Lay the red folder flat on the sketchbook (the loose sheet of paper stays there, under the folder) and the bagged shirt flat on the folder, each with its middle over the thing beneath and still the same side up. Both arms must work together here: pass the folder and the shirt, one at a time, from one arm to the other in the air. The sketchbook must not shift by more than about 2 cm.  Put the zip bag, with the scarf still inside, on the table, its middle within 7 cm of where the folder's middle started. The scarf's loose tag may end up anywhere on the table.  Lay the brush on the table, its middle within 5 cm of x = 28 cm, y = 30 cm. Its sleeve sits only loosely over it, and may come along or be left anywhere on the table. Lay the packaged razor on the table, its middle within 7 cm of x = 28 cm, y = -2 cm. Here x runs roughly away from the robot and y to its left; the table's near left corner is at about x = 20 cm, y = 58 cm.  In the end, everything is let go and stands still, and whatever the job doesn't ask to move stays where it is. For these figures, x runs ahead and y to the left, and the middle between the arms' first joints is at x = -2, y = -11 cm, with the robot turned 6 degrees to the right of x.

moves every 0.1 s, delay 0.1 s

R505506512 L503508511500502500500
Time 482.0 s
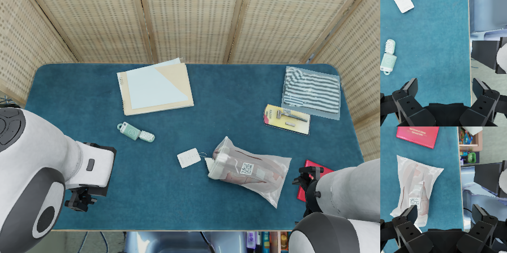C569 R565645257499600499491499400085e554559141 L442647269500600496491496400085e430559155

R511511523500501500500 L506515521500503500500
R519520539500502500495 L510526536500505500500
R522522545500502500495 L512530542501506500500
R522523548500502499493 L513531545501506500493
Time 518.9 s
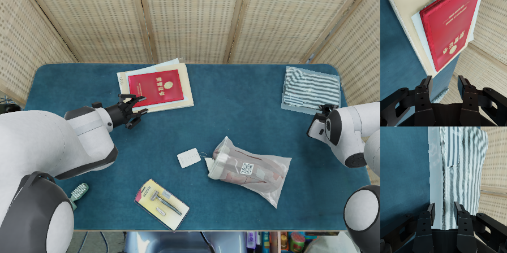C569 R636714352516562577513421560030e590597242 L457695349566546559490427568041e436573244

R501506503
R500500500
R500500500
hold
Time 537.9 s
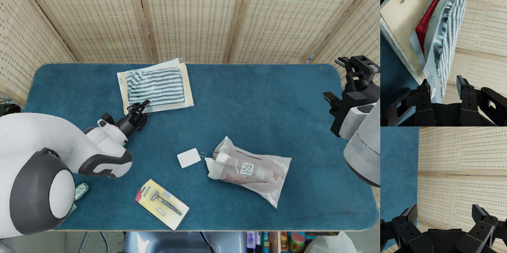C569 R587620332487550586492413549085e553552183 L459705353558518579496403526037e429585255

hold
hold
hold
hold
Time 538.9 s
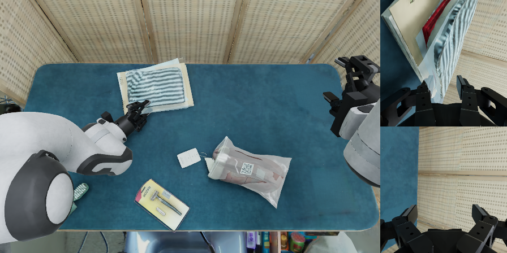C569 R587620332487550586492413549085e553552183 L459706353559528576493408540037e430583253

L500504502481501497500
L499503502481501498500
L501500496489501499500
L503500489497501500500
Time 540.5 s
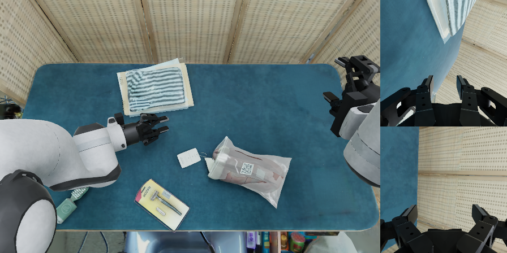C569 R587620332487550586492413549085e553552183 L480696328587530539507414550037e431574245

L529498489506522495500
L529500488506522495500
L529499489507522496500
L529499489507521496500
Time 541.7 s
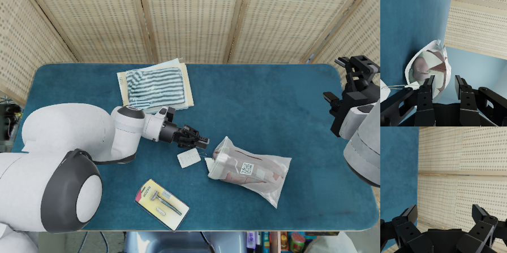C569 R587620332487550586492413549085e553552183 L516696308596512474517403517032e438590258

L504503495
L500502499
hold
hold
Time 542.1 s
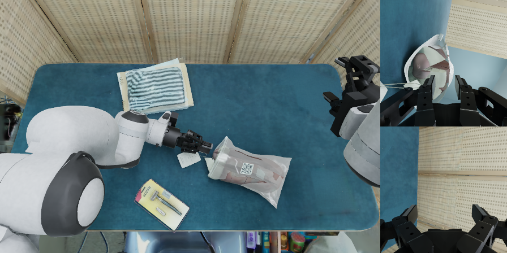C569 R587620332487550586492413549085e553552183 L518697305596513474517403517032e439589257

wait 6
L506503498
L513505496
L521506493
L524505492
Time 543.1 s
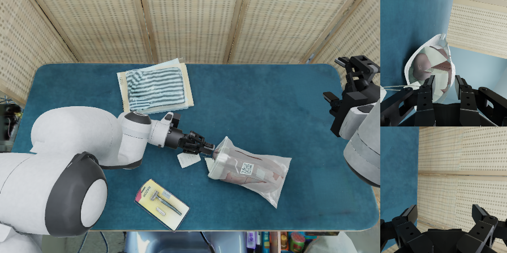C569 R587620332487550586492413549085e553552183 L521698304596513473518403517032e441590258

L523502492
L521501492
L516500494
L511500495
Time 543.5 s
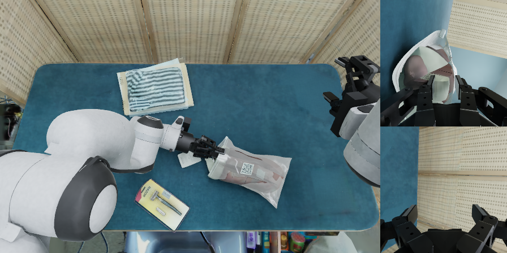C569 R587620332487550586492413549085e553552183 L531699301596513473518403517032e445590257

L504499498500500501468
L501498499500500501468
L500499499500500501472
L500502498500500501481
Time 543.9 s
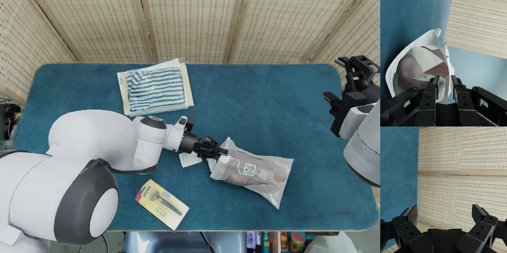C569 R587620332487550586492413549085e553552183 L533697300596513473518403517015e446589257

L499503497500500501490
L499502498501500501493
L499502498501500501493
L499503498501500501493
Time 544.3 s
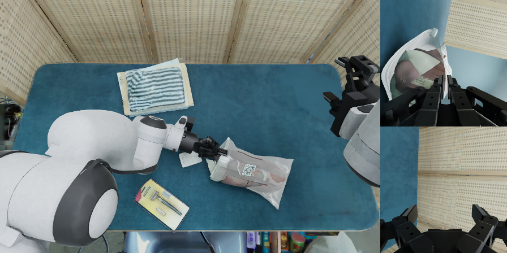C569 R587620332487550586492413549085e553552183 L533697300596513474518403518007e445589256

L499503498
L499503499
L499503499
L499503499
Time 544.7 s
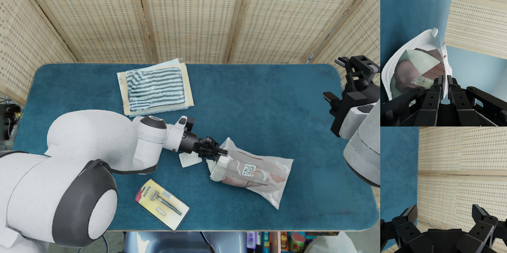C569 R587620332487550586492413549085e553552183 L533697300596513474518403518007e445589256

L499503499
L499503499
L499503499
L499495499
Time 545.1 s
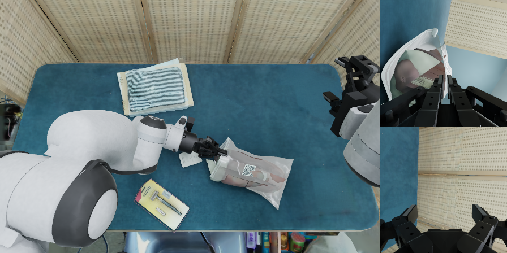C569 R587620332487550586492413549085e553552183 L533697300596513474518403518007e445588256

L500488499
L500476499
L500469499
L505468497
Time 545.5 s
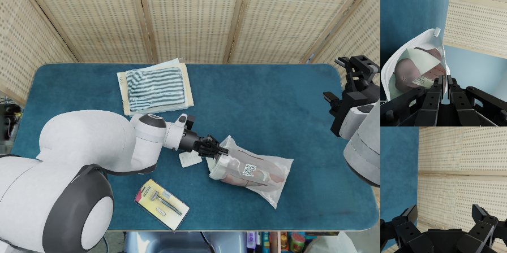C569 R587620332487550586492413549085e553552183 L533691300595514474519403517006e445584253

L510472496
L528484493
L542494490
L553500487500498499494
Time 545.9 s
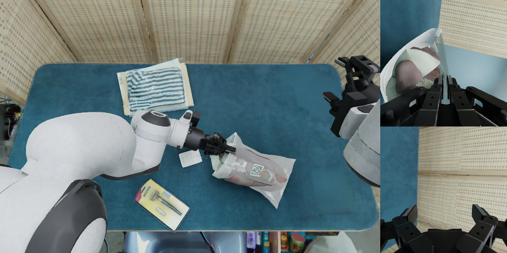C569 R587620332487550586492413549085e553552183 L540682298595514473519403517006e447579248

L553501488
L551500490
L551500490
L553500490500499500494
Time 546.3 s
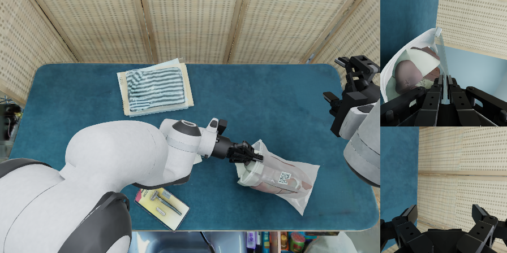C569 R587620332487550586492413549085e553552183 L562683292596514475519403517006e456581248

L552500490
L552499490500498499494
L552500491
L550502490
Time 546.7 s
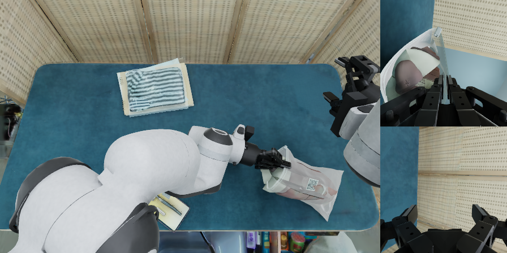C569 R587620332487550586492413549085e553552183 L584684286596515476519403516006e465586248

L549502491
L537507494500498499494
L527513497
L512521500
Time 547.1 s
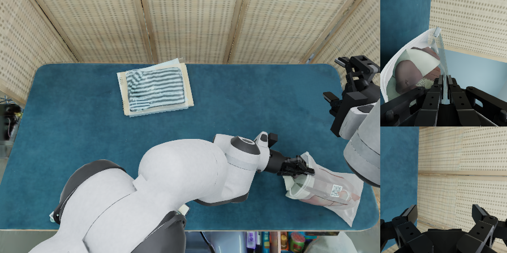C569 R587620332487550586492413549085e553552183 L601687282596514477519403516006e474594248

L505525503
L500521503500500500514
L500514501500500500505
L501510500501500501517
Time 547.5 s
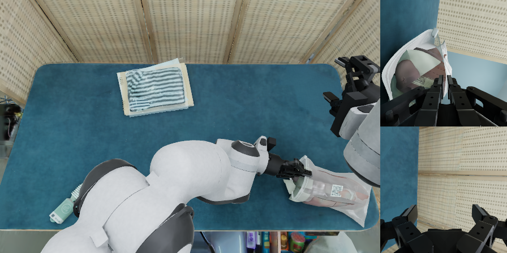C569 R587620332487550586492413549085e553552183 L603696282596514477518403517011e477601250

L502506500500500499509
L501508501500500499516e499509505
L501504502499500499507
L500503502500500500506
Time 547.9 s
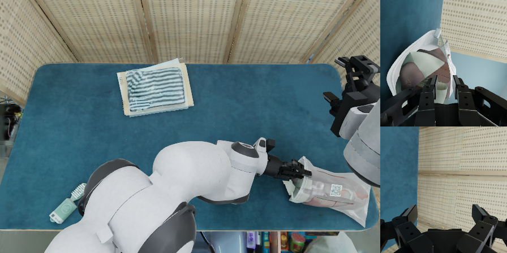C569 R587620332487550586492413549085e553552183 L603699282596514477518403516028e478603251

hold
hold
hold
L492499504
L483499507
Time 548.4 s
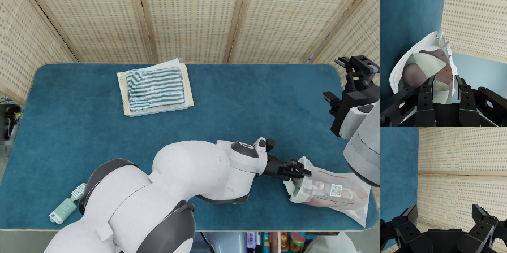C569 R587620332487550586492413549085e553552183 L603700282596514477518403516030e477604251

L471499510
L465498511
L465487511499500500516
L466477510499500500516
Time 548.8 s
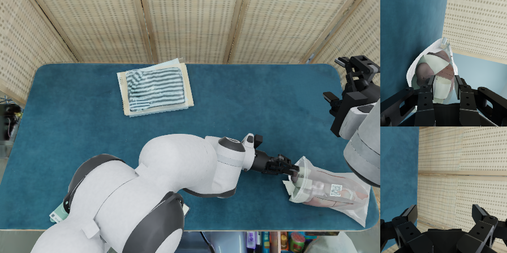C569 R587620332487550586492413549085e553552183 L592700287596514478518403517032e471600253

L467464510500501500539
L466459509500501500530
L473467507500500499535
L481477504500500500526
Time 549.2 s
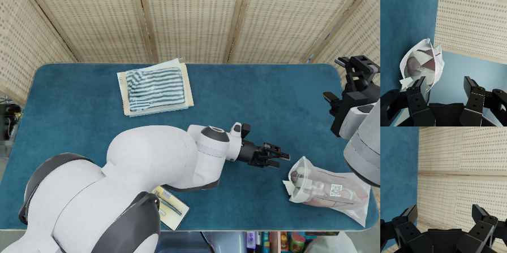C569 R587620332487550586492413549085e553552183 L578686292596514478518403516063e463589251

L493492500499501500518
L499496500499501500509
hold
hold
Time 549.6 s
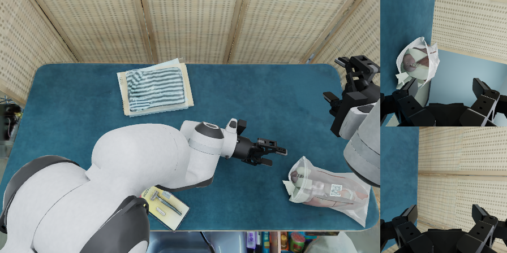C569 R587620332487550586492413549085e553552183 L575682293596514477518403517085e461585249

hold
hold
hold
hold
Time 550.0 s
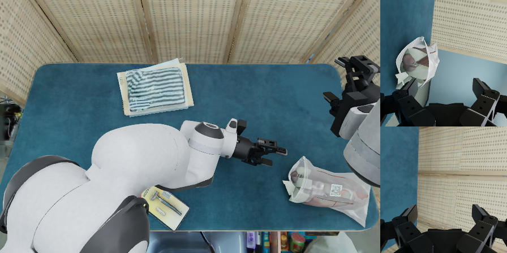C569 R587620332487550586492413549085e553552183 L575682293596514477518403517085e461585249

hold
hold
hold
hold
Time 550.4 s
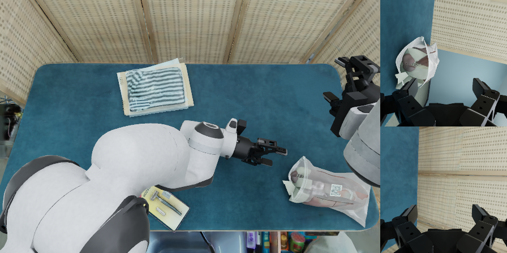C569 R587620332487550586492413549085e553552183 L575682293596514477518403517085e461585249

hold
hold
hold
hold
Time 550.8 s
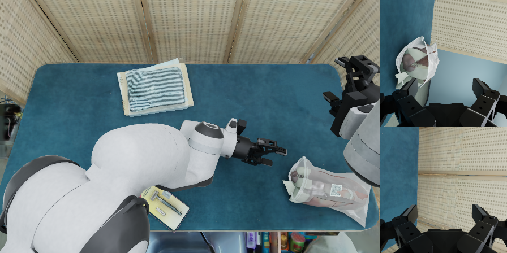C569 R587620332487550586492413549085e553552183 L575682293596514477518403517085e461585249

done
